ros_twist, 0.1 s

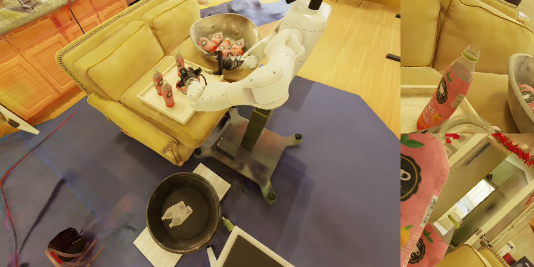R 409 102 400, 69 70 18, 38 -55 74, 84. L 436 277 463, 68 -69 -25, -55 -71 45, 29. Camera -50 938 1127, 28 -44 -85, -86 -50 -2

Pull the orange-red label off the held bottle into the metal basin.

right_twist: {linear: {x: 0.000, y: 0.000, z: 0.000}, angular: {x: 0.00, y: 0.00, z: 0.00}}
right_gripper: {position: 0.085}
left_twist: {linear: {x: 0.002, y: -0.046, z: -0.001}, angular: {x: -0.23, y: 0.02, z: -0.09}}
left_gripper: {position: 0.019}
